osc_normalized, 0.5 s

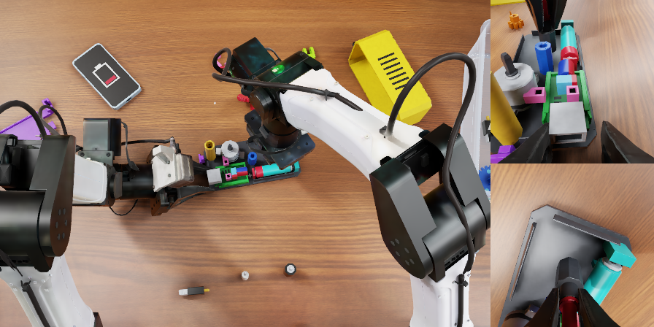R 324 -31 45, 0 0 -100, -85 -53 0, 12. L 282 84 19, 12 -93 -36, -99 -13 1, 30. Camera 19 35 906, 31 -2 -95, -1 -100 1

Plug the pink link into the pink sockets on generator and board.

[0.008, -0.004, 0.014, -0.001, -0.009, -0.012, 0.34, -0.013, 0.103, 0.081, -0.002, 0.011, -0.006, 0.38]
